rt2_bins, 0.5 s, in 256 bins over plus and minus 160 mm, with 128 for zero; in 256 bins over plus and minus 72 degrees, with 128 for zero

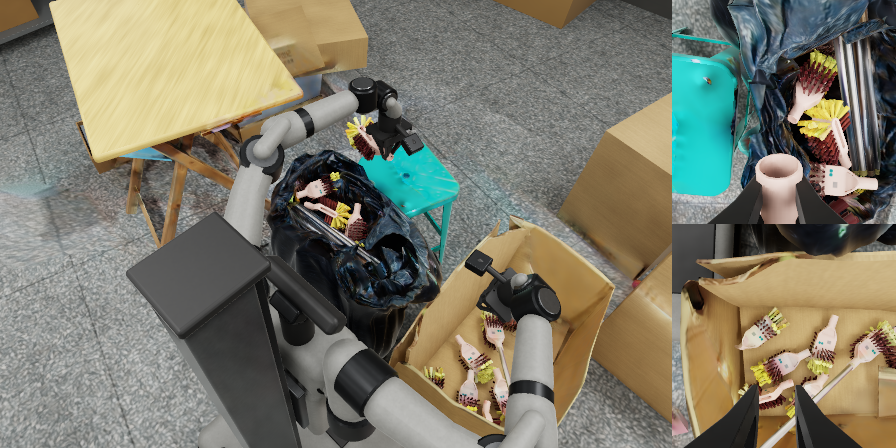R 354 -183 741, -3 40 -92, 100 9 0, 18. L 498 242 787, -6 -8 -100, -99 16 4, 13. Camera -227 -322 1695, 42 43 -80, 72 -69 0

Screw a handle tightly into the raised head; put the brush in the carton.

0 130 129 128 128 128 128 199 128 128 128 128 128 128 255
